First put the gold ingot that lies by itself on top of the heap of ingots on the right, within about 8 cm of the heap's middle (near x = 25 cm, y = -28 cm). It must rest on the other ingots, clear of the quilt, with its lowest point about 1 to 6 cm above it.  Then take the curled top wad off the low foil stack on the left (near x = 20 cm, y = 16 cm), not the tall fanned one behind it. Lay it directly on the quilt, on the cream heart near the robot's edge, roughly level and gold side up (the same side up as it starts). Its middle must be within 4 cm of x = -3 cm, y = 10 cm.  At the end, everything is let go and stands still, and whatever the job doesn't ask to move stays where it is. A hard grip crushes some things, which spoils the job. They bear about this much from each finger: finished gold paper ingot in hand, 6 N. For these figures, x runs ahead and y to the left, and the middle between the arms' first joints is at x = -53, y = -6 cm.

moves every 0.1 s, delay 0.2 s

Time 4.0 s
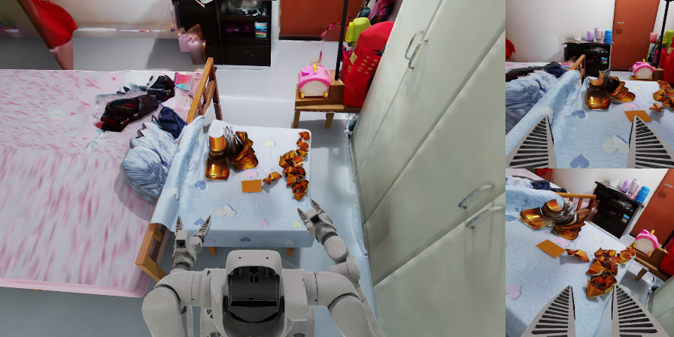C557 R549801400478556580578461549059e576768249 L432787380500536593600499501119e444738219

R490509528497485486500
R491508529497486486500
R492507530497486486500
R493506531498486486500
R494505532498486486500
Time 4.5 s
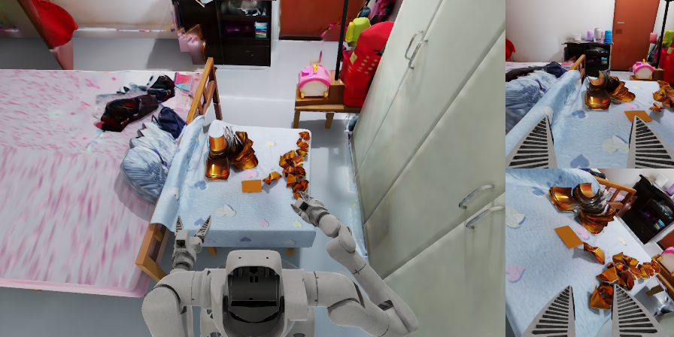C557 R542809412472568568552451570059e596768278 L432787380500536593600499501119e444738219

R493503533498486486500
R495498537499486486500
R494496538500487487500
R493496539500487487500
R490497537499486488500
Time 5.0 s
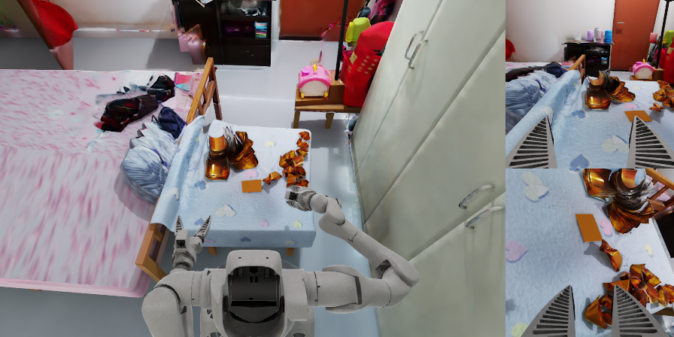C557 R536817423473580553519450585059e603760307 L432787380500536593600499501119e444738219

R488497537499486488500
R487499535499486488500
R486500534498486488500
R486502533498485488500
R484502532498485488500e474481544
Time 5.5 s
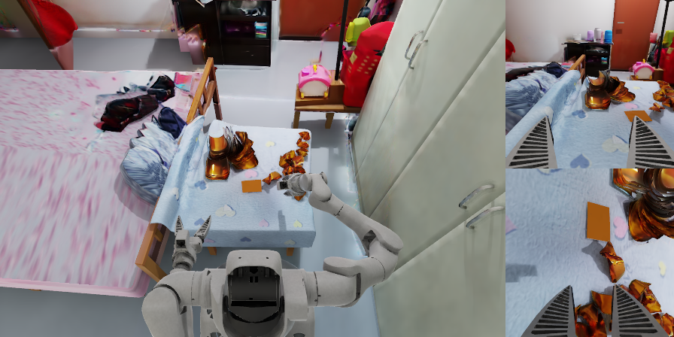C557 R531822438481589542485455588059e596756330 L432787380500536593600499501119e444738219

R484504530497486488500e472478543
R491494523500492494500
R490495520500492495500
R492505517498491492500
R490503517498491492500e476482525
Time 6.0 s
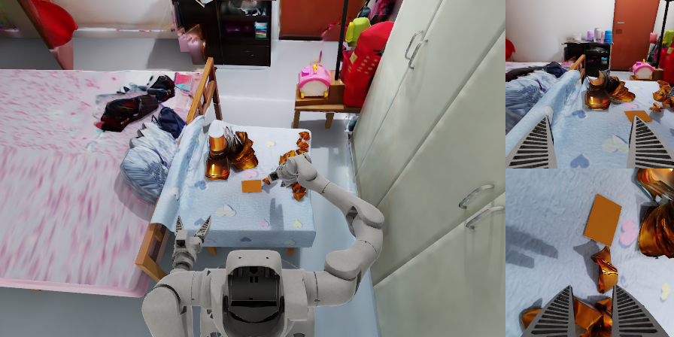C557 R525825450489594534459465584059e584749348 L432787380500536593600499501119e444738219

R492499511499495496500e488483517
R495494514500496497500
R496499512500495496500
R494501509499495496500
R495501507499496497500
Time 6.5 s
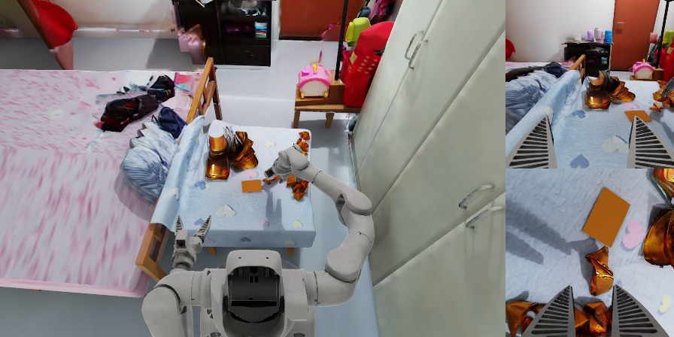C557 R523827456495595529447473580059e576743357 L432787380500536593600499501119e444738219

R496501506500497497500e492488509
R498502505500497497500e494487509
R497496510500498498500
R496497508500497498500
R496500504
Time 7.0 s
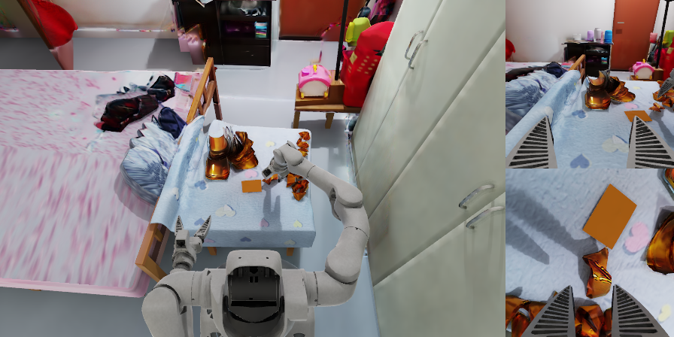C557 R521829458499596527440477577059e571740361 L432787380500536593600499501119e444738219

R498500502
Re500495502
Re501495502
R500497503
hold
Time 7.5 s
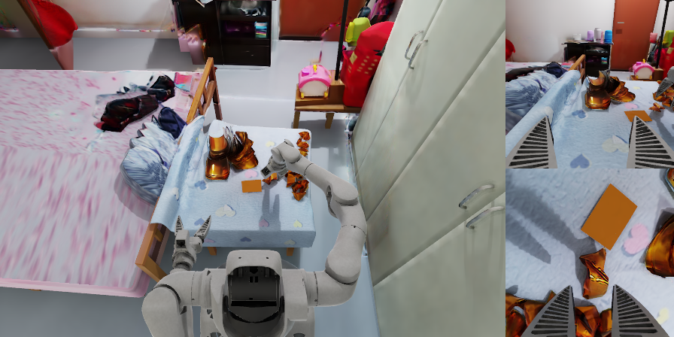C557 R520830459500596527438479575059e568738362 L432787380500536593600499501119e444738219

hold
hold
hold
hold
hold
R499511503
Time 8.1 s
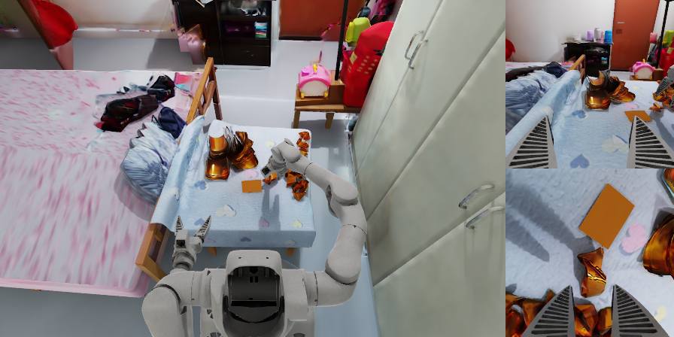C557 R520829460499596527438478575059e567738363 L432787380500536593600499501119e444738219

R497520505
R495520502499500500500
R496518501
R497516501
R497515500
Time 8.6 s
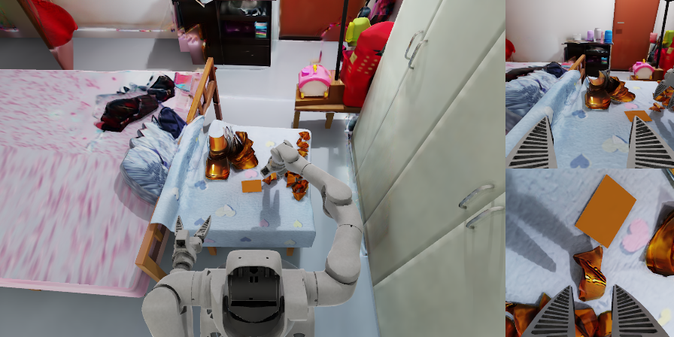C557 R520834463500596528439478576059e563739363 L432787380500536593600499501119e444738219

R498512500
R498508499
R499507499
R499508500
R499508500
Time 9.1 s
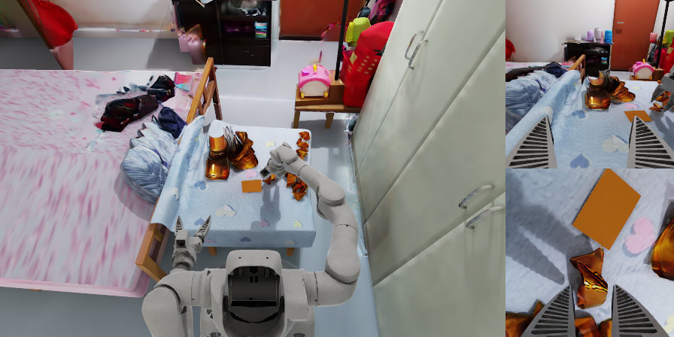C557 R519839464499596527439478576059e558741363 L432787380500536593600499501119e444738219

R499508499
R499508499
R499506499
R499504498
R499502498
